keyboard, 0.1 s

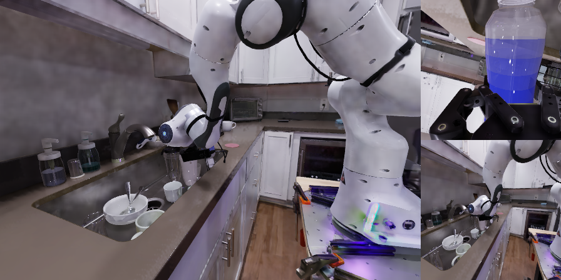R -19 211 898, 40 27 87, -90 27 34, 63. Camera 293, 0 23 97, 100 1 0

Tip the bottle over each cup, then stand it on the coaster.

> a2 r6 w5 k3 q1 l3 x39
